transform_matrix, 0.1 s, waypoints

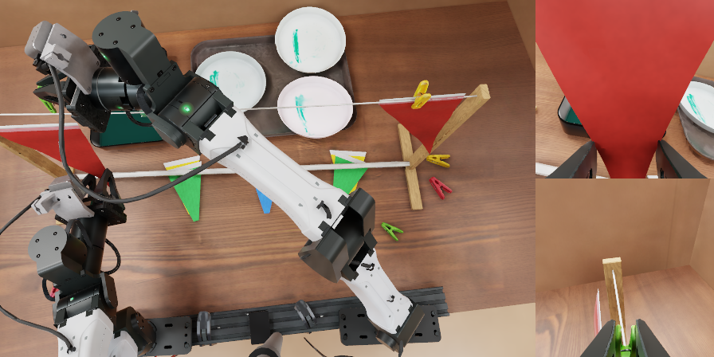R 351 292 390, 15 97 -18, 99 -16 -4, 12. L 293 301 177, 97 2 -23, 8 -96 25, 35. Camera 50 -6 853, 32 -2 -95, -5 -100 0
right matrix: 0.070 0.986 0.153 0.351 0.173 -0.163 0.971 0.292 0.982 -0.041 -0.182 0.390; gripper: 0.012
left matrix: 0.211 0.083 0.974 0.293 0.265 -0.964 0.025 0.301 0.941 0.253 -0.225 0.177; gripper: 0.035

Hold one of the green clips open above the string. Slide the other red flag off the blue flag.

right matrix: 0.080 0.984 0.161 0.351 0.178 -0.173 0.969 0.298 0.981 -0.049 -0.189 0.388; gripper: 0.000
left matrix: 0.203 0.086 0.975 0.298 0.267 -0.963 0.029 0.302 0.942 0.255 -0.219 0.179; gripper: 0.022
